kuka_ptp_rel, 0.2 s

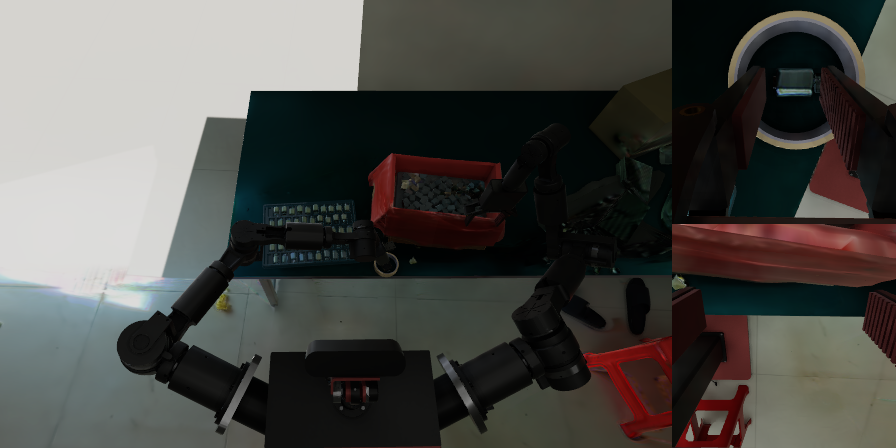R joints -59 40 116 -105 73 142 37, 452 -437 240, 2 0 -100, -1 -100 0, 86. L joints -1 97 -6 -57 -82 62 -21, 409 -154 38, 11 -29 -95, -94 -35 0, 34. Camera -127 37 1301, 48 -1 -88, -1 -100 1

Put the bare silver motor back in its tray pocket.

L: PTP_REL {A1 -0.03, A2 0.14, A3 -0.02, A4 0.28, A5 -0.09, A6 0.02, A7 0.16}
L: GRIP(34.3)
